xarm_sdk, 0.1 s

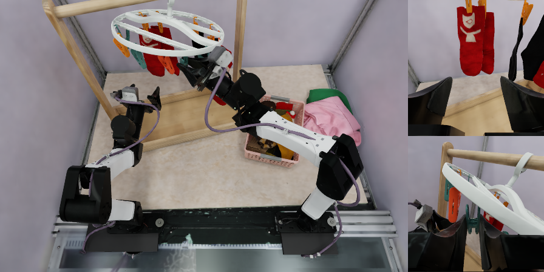R 354 95 452, 48 77 42, 79 -59 17, 20. L 415 256 274, 95 -15 27, -16 -99 0, 87. Camera -158 16 955, 48 4 -88, 0 -100 -4
right.set_servo_cartesian([353.7, 95.2, 452.2, 22.5, -63.1, -146.8])
right.set_gripper_position(193)
left.set_servo_cartesian([414.8, 256.1, 274.2, -0.4, -74.2, 171.3])
left.set_gripper_position(850)

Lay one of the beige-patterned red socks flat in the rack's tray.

right.set_servo_cartesian([350.0, 101.4, 448.5, 22.3, -64.0, -146.6])
right.set_gripper_position(0)
left.set_servo_cartesian([453.1, 263.3, 298.9, 0.0, -68.6, 171.8])
